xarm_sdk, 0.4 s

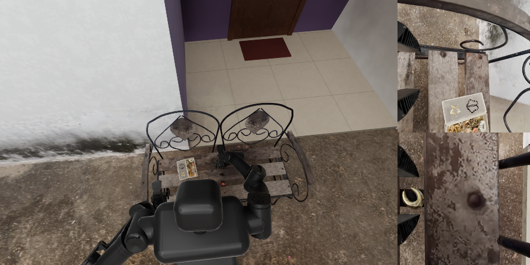R 416 -194 -7, 10 1 -100, 1 -100 -1, 51. L 232 230 202, 53 3 -84, 1 -100 -3, 52. Camera -14 -9 1477, 45 -3 -89, -10 -100 -2
right.set_servo_cartesian([416.0, -194.2, -7.1, -179.5, -5.7, 0.8])
right.set_gripper_position(456)
left.set_servo_cartesian([232.3, 230.5, 202.2, -177.9, -32.3, -0.6])
left.set_gripper_position(470)

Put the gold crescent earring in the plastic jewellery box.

right.set_servo_cartesian([418.1, -196.7, -9.5, -179.8, -5.9, 0.8])
right.set_gripper_position(0)
left.set_gripper_position(476)
